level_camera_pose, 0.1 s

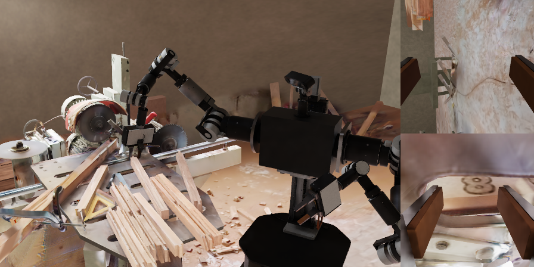R -311 803 1874, -22 97 12, -82 -11 -56, 38. L 341 770 1295, -81 42 -40, 32 90 31, 64. Base. Head -35 31. Camera 808, 0 34 94, 100 0 0
R422701719478597512418489444038 L585693574419542460532590531064 B500500500 E500500

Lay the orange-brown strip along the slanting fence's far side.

R425701720478597512418489443040 L583693573417539460530591528062 E501500
